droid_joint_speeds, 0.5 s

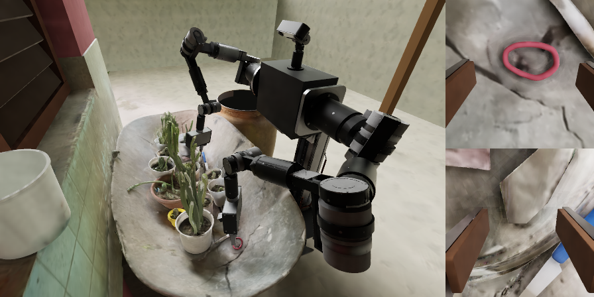R joints 16 96 -43 -104 -92 -48 -4, 421 -208 34, 15 -5 -99, -92 -37 -12, 42. L joints -17 58 30 -117 -95 74 -49, 426 380 89, -3 14 -99, -50 -86 -10, 62. Camera 630 815 791, -28 -78 -56, -94 34 0

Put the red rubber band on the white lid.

[0.15, -0.02, 0.11, -0.07, 0.15, -0.07, -0.05, 0.45, 0.00, 0.00, 0.00, 0.00, 0.00, 0.00, 0.00, 0.15]
